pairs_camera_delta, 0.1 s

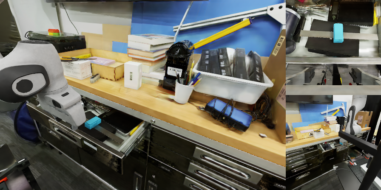R -283 102 516, -2 84 53, 87 28 -41, 75. Camera 647, 6 -88 -46

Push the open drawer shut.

position x=-14 y=+21 z=-9 rotation rx=+0.4 ry=+0.9 rz=-0.5 grip=+3
